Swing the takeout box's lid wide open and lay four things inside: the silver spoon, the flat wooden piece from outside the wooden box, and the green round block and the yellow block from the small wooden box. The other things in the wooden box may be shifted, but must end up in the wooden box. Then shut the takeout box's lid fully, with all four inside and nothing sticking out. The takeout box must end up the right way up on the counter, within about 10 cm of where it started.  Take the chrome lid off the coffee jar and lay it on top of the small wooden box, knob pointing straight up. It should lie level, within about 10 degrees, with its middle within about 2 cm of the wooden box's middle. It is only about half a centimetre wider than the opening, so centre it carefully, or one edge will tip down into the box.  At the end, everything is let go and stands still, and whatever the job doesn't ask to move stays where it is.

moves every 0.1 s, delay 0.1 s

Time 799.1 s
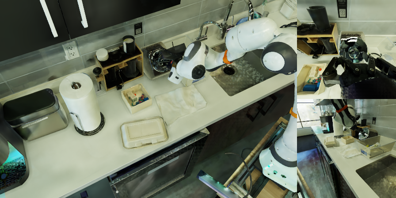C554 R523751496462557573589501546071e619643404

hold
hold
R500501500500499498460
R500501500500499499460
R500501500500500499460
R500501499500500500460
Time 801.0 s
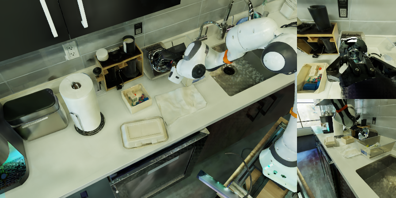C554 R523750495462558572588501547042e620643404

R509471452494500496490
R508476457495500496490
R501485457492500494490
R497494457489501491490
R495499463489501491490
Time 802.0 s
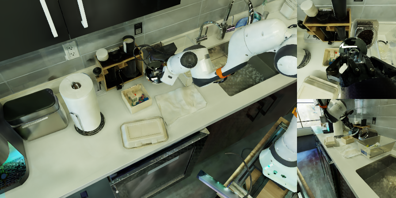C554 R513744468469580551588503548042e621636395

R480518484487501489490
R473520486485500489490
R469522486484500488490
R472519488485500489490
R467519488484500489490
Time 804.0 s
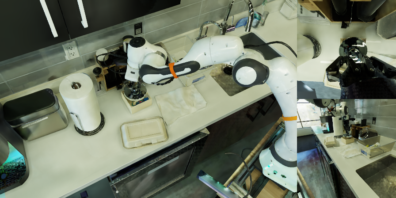C554 R483763455493600505588503548042e597671409

R504509495500501496490
R504507495500500496490
R504505496501500496490
R505504496501500496490
R505503497501501496490
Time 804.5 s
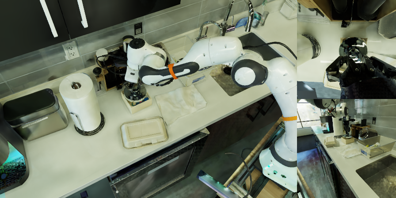C554 R483765455494600504588503548042e596672409

R506503497501501496490
R506503498501501496490
R505502499
R503502501
R502501502
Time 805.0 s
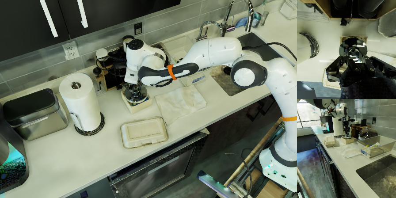C554 R484766454497600504587501549042e596672408

R501500502
hold
hold
hold
hold
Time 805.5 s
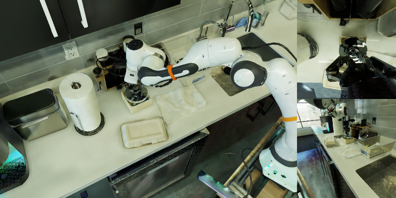C554 R484766454497600505588500548042e595673408

hold
R500503500
R500506501
R500508501
R500509501
R499506501
R498503501
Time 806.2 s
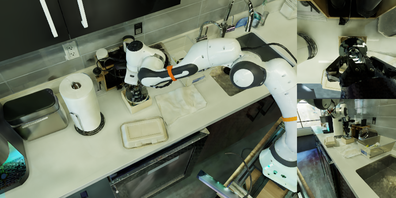C554 R485768454498600505588499547042e595673408

R498501502
R498500502
R498500501
R498501501
R498501501
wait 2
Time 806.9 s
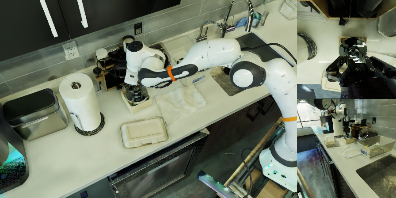C554 R485768454498600505588500547042e595674408

hold
hold
R501500499500500500525
R501500499500500500525
R501499499500500500525
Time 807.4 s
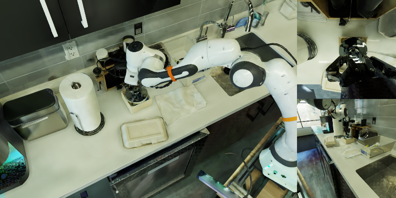C554 R484769455497600505588500547045e595674408

R501499499500500500517
R501499499500500500508
hold
R502488499
R502477499
R505464497
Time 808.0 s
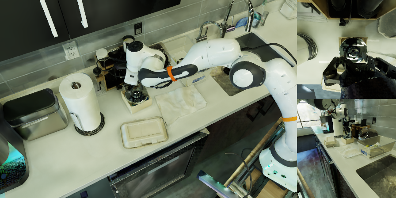C554 R484768455497600505588500547067e595673408

R510454494
R515453491
R519456488497500498500
R519470488496500498500
R517484489496500498500
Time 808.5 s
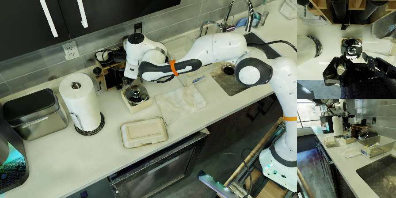C554 R484754455495599509588500548067e597667407

R514494490496500498500
R511498490495500498500
R509498491495500498500
R507496492495501499500
R506495494496500499500
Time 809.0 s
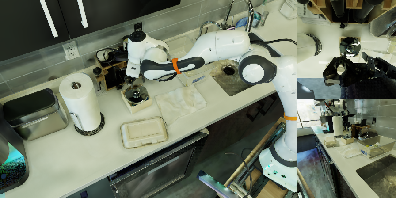C554 R487752454496600507588500548067e599663407

R505496496
R503497497
R501499498
hold
hold
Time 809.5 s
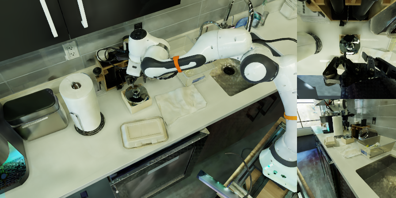C554 R488751452497600505588500547067e600662407

hold
hold
hold
hold
hold
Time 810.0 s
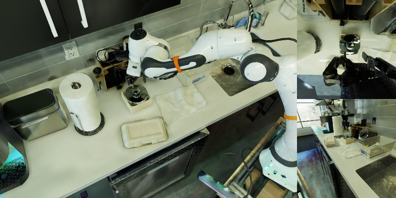C554 R488751452497600504588500548067e600662407

hold
hold
hold
hold
hold
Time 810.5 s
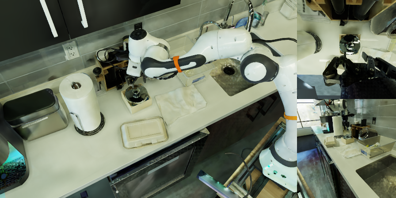C554 R488751452497600504588500548067e600662407

hold
hold
hold
hold
hold
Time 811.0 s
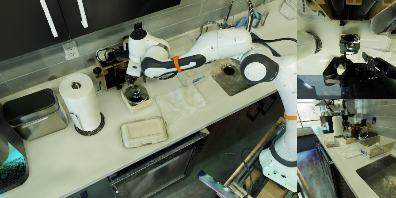C554 R488751452497600504588500548067e600662407

done
